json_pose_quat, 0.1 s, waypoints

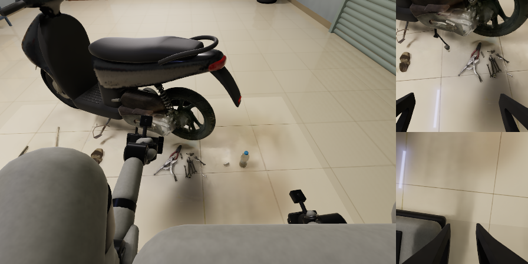R 343 -304 491, 38 6 -92, 15 -99 0, 27. L 598 275 681, 76 11 -63, 0 -98 -18, 89. Base. Camera 63 61 1288, 69 1 -72, 0 -100 -1
{"right": {"position": [0.343, -0.304, 0.491], "rotation": [0.014, -0.978, -0.076, -0.193], "gripper": 0.027}, "left": {"position": [0.598, 0.275, 0.681], "rotation": [0.080, -0.903, 0.038, -0.420], "gripper": 0.089}, "base": [0.000, 0.000, 0.000]}

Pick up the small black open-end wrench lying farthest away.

{"right": {"position": [0.342, -0.305, 0.485], "rotation": [0.014, -0.978, -0.075, -0.196]}, "left": {"position": [0.598, 0.275, 0.675]}}
